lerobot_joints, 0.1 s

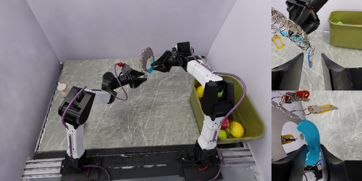R joints 7 112 93 -20 -39 58, 483 -115 221, 51 70 -50, -23 -45 -86, 27. L joints -27 118 63 70 47 -10, 407 -43 220, 25 -95 19, -96 -26 -2, 38. Camera -141 19 881, 57 -2 -82, -6 -100 -2
{"right_j1.pos": 6.6, "right_j2.pos": 111.9, "right_j3.pos": 92.7, "right_j4.pos": -20.2, "right_j5.pos": -39.3, "right_j6.pos": 58.2, "right_grip.pos": 32, "left_j1.pos": -26.7, "left_j2.pos": 117.6, "left_j3.pos": 62.9, "left_j4.pos": 70.2, "left_j5.pos": 46.8, "left_j6.pos": -10.3, "left_grip.pos": 45}

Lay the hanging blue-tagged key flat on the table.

{"right_j1.pos": 6.6, "right_j2.pos": 111.9, "right_j3.pos": 92.7, "right_j4.pos": -20.2, "right_j5.pos": -39.3, "right_j6.pos": 58.2, "right_grip.pos": 0, "left_j1.pos": -26.7, "left_j2.pos": 119.3, "left_j3.pos": 63.2, "left_j4.pos": 69.0, "left_j5.pos": 45.9, "left_j6.pos": -10.1, "left_grip.pos": 44}
